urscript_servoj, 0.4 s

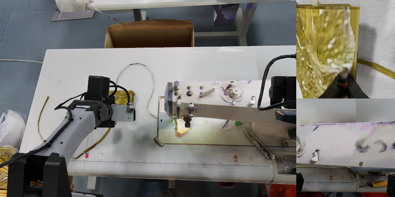R joints -14 77 99 -85 -6 -11, 272 -278 314, 45 -1 -89, -3 -100 -1, 94. L joints -4 87 48 -28 -3 86, 327 216 56, 38 2 -93, -93 0 -38, 9. Camera 0 -6 864, 42 10 -90, 5 -99 -9
servoj([-0.2388, 1.3516, 1.7299, -1.4858, -0.0961, -0.1932]) # right
rq_move(0) # right
servoj([-0.0711, 1.5271, 0.8409, -0.4947, -0.0553, 1.4969]) # left
rq_move(231) # left

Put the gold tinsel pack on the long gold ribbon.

servoj([-0.0713, 1.5763, 0.7674, -0.3842, -0.0430, 1.5033]) # left
rq_move(255) # left
